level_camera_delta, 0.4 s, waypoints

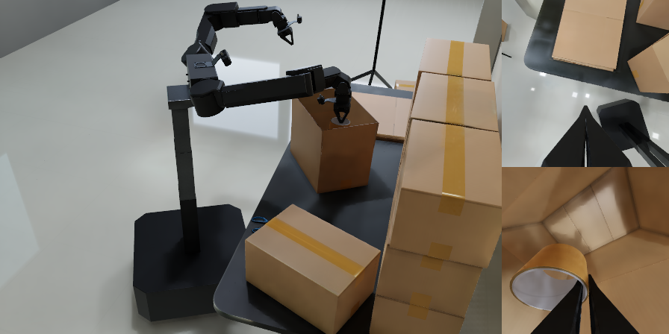R 391 1034 1871, 4 100 -3, 26 2 96, 8. L 207 892 2427, 50 87 -4, -8 0 -100, 0. Base. Camera 1297, 0 56 83, 100 0 0

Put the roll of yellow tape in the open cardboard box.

R500566496499501505492 L500500500500500500500
